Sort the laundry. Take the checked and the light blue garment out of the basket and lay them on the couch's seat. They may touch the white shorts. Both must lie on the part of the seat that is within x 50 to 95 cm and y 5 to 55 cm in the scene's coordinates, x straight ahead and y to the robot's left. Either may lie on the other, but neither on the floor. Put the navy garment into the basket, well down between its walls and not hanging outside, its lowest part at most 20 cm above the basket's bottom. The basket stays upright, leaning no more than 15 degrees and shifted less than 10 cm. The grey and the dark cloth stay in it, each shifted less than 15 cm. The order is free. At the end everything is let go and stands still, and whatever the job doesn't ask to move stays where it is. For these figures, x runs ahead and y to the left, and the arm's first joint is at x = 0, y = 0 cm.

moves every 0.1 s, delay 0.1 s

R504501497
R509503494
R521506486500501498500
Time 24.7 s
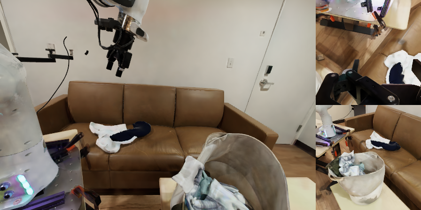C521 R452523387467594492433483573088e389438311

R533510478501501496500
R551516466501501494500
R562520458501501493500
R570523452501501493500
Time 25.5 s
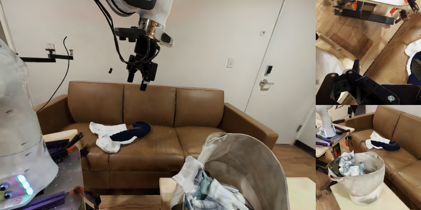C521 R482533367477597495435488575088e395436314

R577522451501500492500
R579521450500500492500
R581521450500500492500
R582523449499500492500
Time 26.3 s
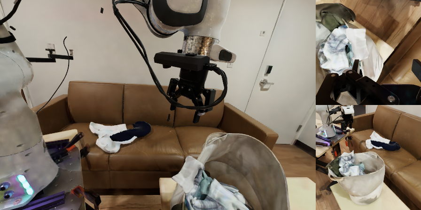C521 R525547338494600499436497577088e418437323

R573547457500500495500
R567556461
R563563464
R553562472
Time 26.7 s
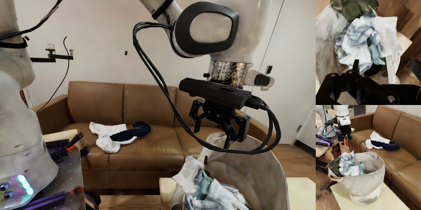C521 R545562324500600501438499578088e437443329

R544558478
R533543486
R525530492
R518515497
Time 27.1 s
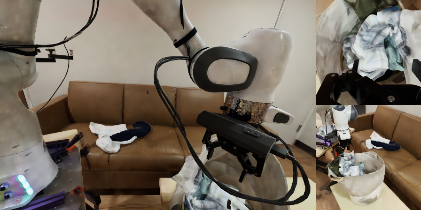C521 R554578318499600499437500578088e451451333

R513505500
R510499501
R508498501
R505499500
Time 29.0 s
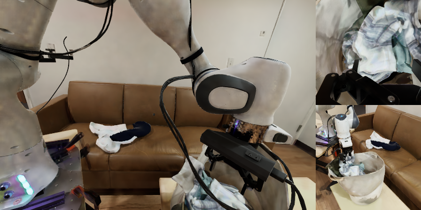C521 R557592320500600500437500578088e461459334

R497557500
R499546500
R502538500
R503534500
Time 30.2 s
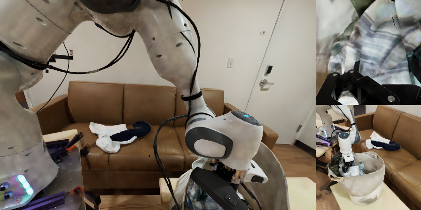C521 R557620319500600499437501578080e473474335

R498502503501499501460
R498502502501500501460
R499500500500500501460
R500499496500500500460
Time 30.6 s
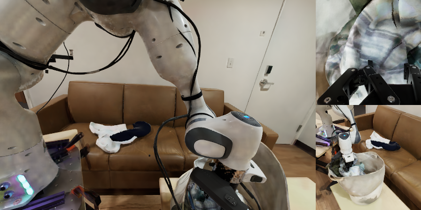C521 R556621321499600501436499577041e473475335

R501498494499500500460
R501498494499500500460
R501498494499500500460
R501498494
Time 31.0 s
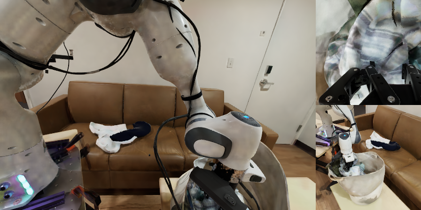C521 R556620321499600501436499577041e473474335

R501498494
R501498494
R501498495
R501493495
R501489496
R501476496
R501463496
R500450497
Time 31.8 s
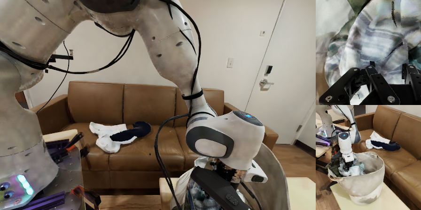C521 R557619320499600501437499577041e472473334

R497442500
R492430509
R488421515
R485412517
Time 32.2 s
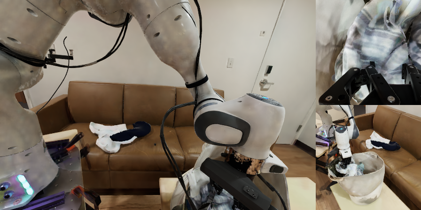C521 R561604315501600500436501577041e468466333

R482408518
R480406517501502502490
R479407517501502502490
R480409516501502502490
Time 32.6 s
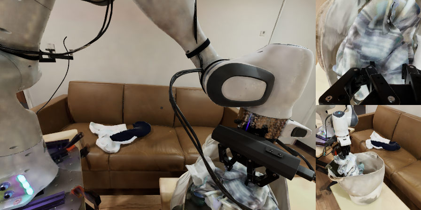C521 R561574316501600500435501576041e456454331

R482410516
R485413515
R487416515
R489428515
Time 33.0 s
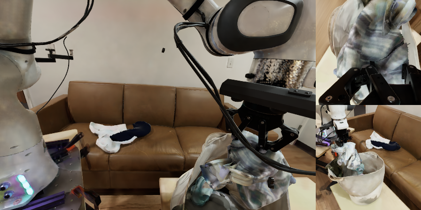C521 R559549316501600501435499576041e445447329

R491439514
R492457514498502502490
R493470514498502502490
R493484514498502502490
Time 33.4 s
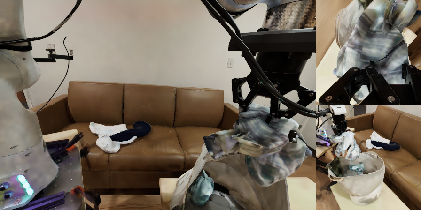C521 R558534316501600502435499576041e440444327

R494492514
R493496513
R494497513
R494496513
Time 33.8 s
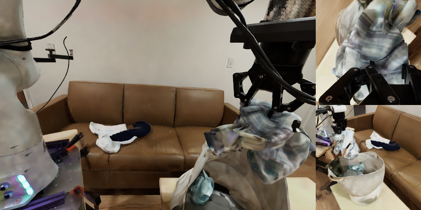C521 R558532316500600501435499576041e440444327

R494496513
R495496512
R496497508
R497497503
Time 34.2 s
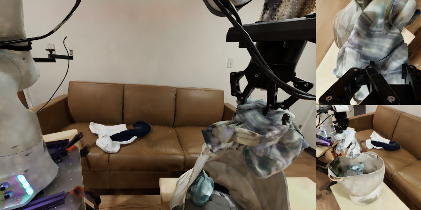C521 R557531320499600500436499577041e439443328

R497498499
R498500498
R498501499
R499502500
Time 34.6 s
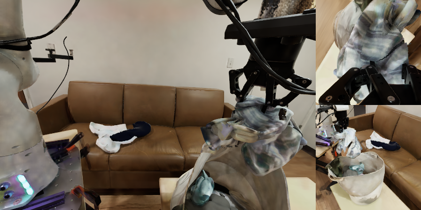C521 R557530319499600500437500578041e439443328

R499502501
R499502501
R499502501
hold
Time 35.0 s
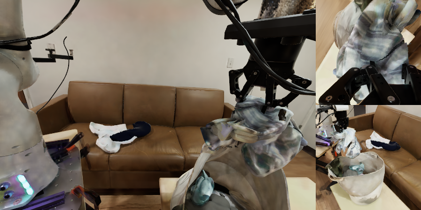C521 R557531319499600500437499578041e439443328

hold
hold
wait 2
R500499506
R499499511
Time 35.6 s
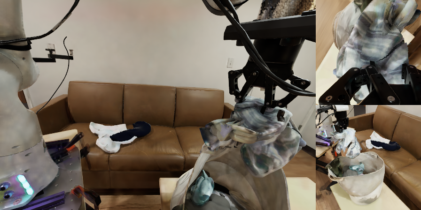C521 R557531319499600500437499577041e439443328

R496498526501499499490
R494498538501499498490
R490496557501499497490
R488495569502499497490
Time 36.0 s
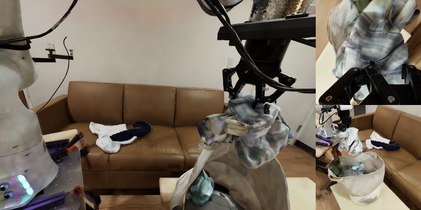C521 R555530329499600501435498576041e436442329

R486495579502499496490
R485494583502499496490
R485495583502500496490
R486496582502500496490
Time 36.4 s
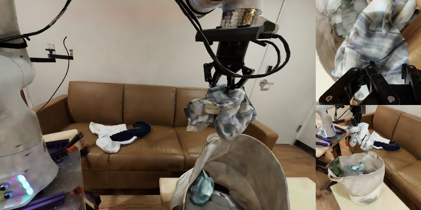C521 R550528352501600504433498574041e432441331

R487501581502500496490
R488506581502500496490
R488514580502500496490
R489521580502500496490
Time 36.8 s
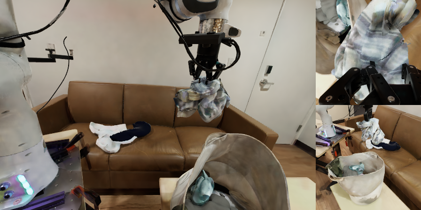C521 R543528382504600507431498572041e430440335

R491531578502500496490
R493540576502500497490
R495550573501500497490
R496557571501500497490
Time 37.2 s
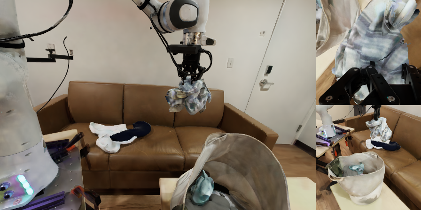C521 R536536406507599509429498570040e431442341

R497562568502500497490
R497565566502500497490
R497566565502500497490
R497566565502500497490
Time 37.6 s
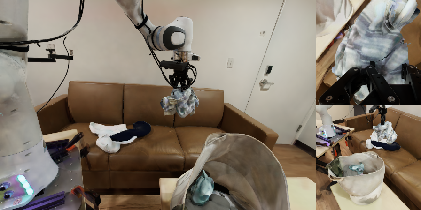C521 R532551424509599511427499568040e435446349

R498566566502500497490
R500566568502500497490
R502568568502500497490
R504570568502500497490
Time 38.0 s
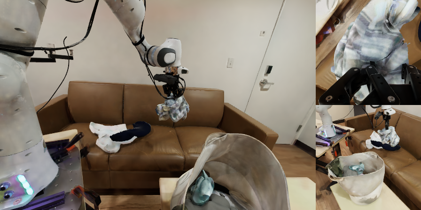C521 R525568443510599514425499566040e440454360

R506575564502500497490
R508579561502500497490
R511586554
R514591549
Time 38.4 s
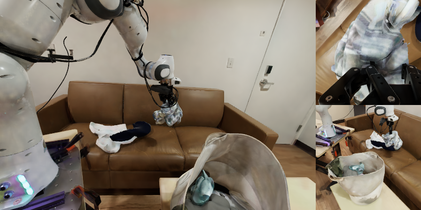C521 R521587460512598516423499564040e446467373

R519596538
R522600530
R524597522501503498490
R524594518501503498490
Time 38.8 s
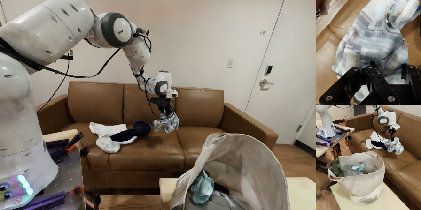C521 R522615470512598516423499564040e451488383

R521582514
R519573511
R517565508
R516562506
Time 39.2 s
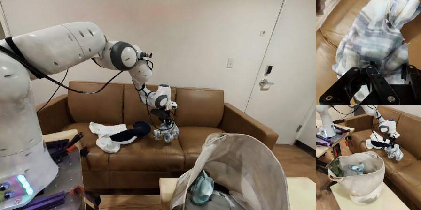C521 R524635473512598516424499565040e454507387

R515560504
R514561503
R513553501
R511545499
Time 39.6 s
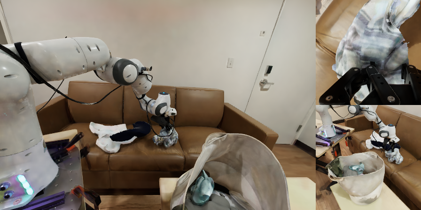C521 R525647475513598516424499565040e455519388

R510532498
R508523497
R507517496
R505515494
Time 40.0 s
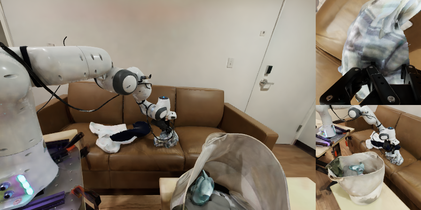C521 R526653476514597518424499565038e454528387

R504515492
R503516491497501501490
R503514492
R503510495
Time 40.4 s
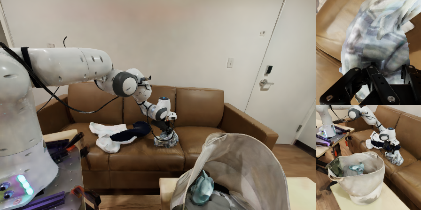C521 R527655475514598517424499565038e454530387

R503505498
hold
R501497501
R500496501
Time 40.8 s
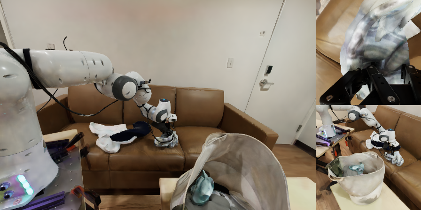C521 R528658474514598516424500565038e454534386

R500496500
R499498500
R499498499
R499498499
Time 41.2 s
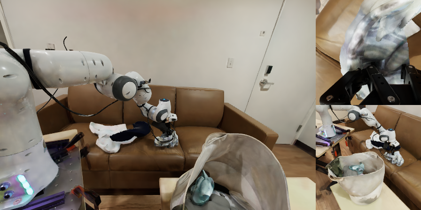C521 R528657474514598516424500565038e454534386

R499498499
R499498499
R499498499
R499498499500500501522
R498499499500500501522
R498499499500500501522
R498500499500500500516
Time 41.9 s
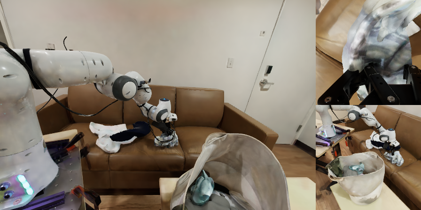C521 R528657475514598516424500565054e454534386

R498500498500500500507
R498500499
hold
hold
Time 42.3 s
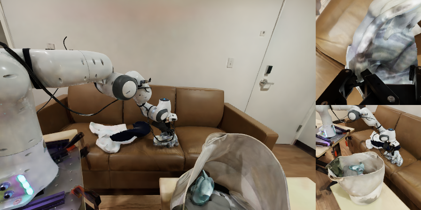C521 R528657474513598515424500565060e454533386

hold
hold
hold
R501500502
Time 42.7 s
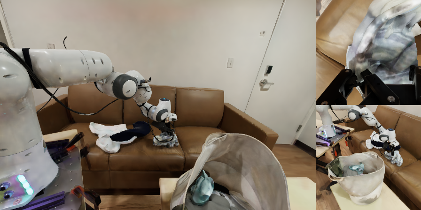C521 R527657474513598515424500565060e454532386

R500495501
R499490500
R497475497
R495462494
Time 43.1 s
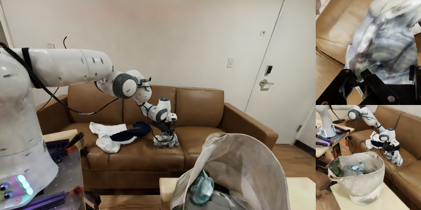C521 R528655474514598516424500565060e455530387

R493446492
R491434490
R490432489
R490435489
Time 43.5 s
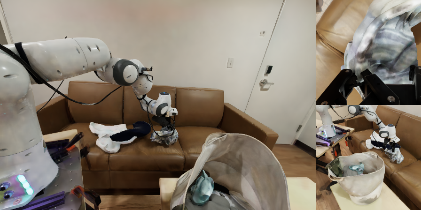C521 R528642474515597517424500566060e455516388

R491450489
R492465490
R493482491
R495493493
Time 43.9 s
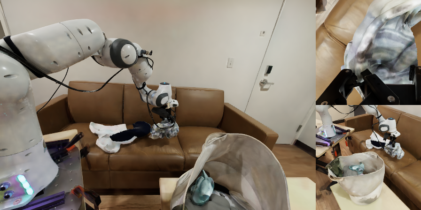C521 R526626472515597517425500566060e454500387

R497498496
hold
R501498501
R501497502
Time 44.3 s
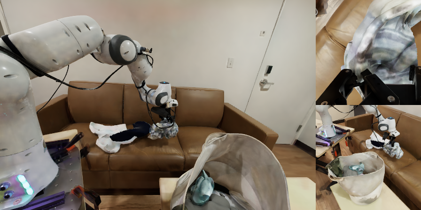C521 R525626471514598516425500566060e454498386

R502497502
R501498501
hold
hold
